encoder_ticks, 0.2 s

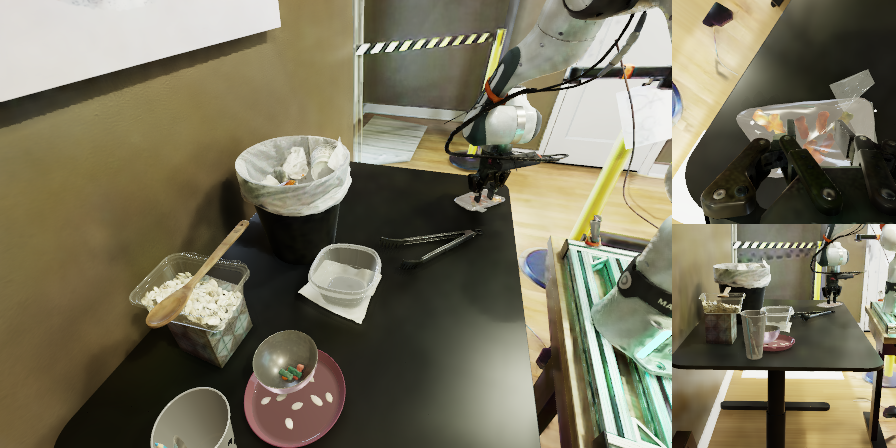R joints -47 38 -11 -120 16 155 -21, 280 -483 30, -1 2 -100, 77 64 0, 45. Camera 345 556 642, 33 -73 -60, -92 -38 -4
1509,2482,1922,684,2235,3812,1807,45

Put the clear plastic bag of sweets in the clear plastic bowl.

1510,2480,1912,639,2289,3866,1887,45
